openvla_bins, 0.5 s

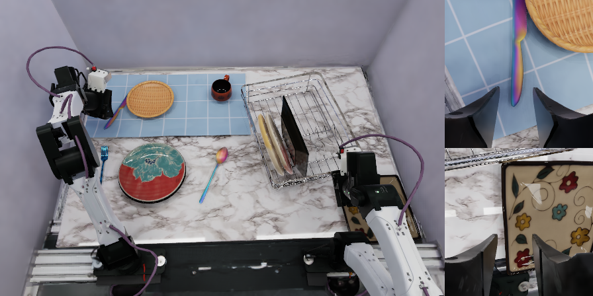R 376 137 909, 21 -3 98, 96 -19 -21, 41. L -418 -133 1105, 21 -13 97, 95 27 -17, 42. Camera 953, 1 -50 -86

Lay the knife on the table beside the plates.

111 91 103 126 110 134 112 128 128 128 128 128 128 128
